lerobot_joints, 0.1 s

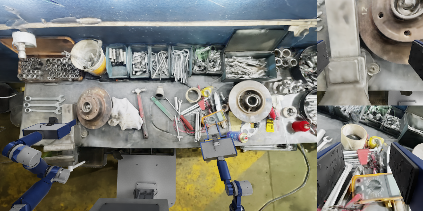R joints -132 64 120 -147 38 49 -15, 389 -376 178, 87 7 -50, 23 -93 27, 47. L joints -105 -85 107 -137 -8 131 -24, 392 388 199, 31 -3 -95, 2 -100 4, 86. Camera 396 -99 1057, 11 0 -99, 2 -100 0
{"right_j1.pos": -131.7, "right_j2.pos": 63.9, "right_j3.pos": 119.9, "right_j4.pos": -146.6, "right_j5.pos": 37.8, "right_j6.pos": 49.1, "right_j7.pos": -14.9, "right_grip.pos": 55, "left_j1.pos": -104.7, "left_j2.pos": -84.9, "left_j3.pos": 106.8, "left_j4.pos": -136.7, "left_j5.pos": -7.9, "left_j6.pos": 131.1, "left_j7.pos": -24.0, "left_grip.pos": 100}

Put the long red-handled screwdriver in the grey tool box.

{"right_j1.pos": -116.0, "right_j2.pos": 58.8, "right_j3.pos": 112.9, "right_j4.pos": -143.8, "right_j5.pos": 42.6, "right_j6.pos": 72.8, "right_j7.pos": -15.5, "right_grip.pos": 52, "left_j1.pos": -105.2, "left_j2.pos": -85.1, "left_j3.pos": 107.1, "left_j4.pos": -136.5, "left_j5.pos": -7.8, "left_j6.pos": 131.5, "left_j7.pos": -24.3, "left_grip.pos": 100}
